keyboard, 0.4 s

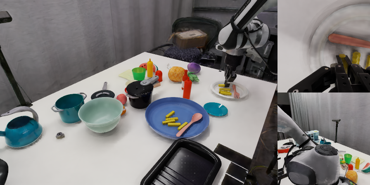R 440 466 807, 0 100 -1, -20 -1 -98, 9. Camera 492, -2 53 85, 100 4 0

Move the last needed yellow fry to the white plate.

> r4 s1 z21
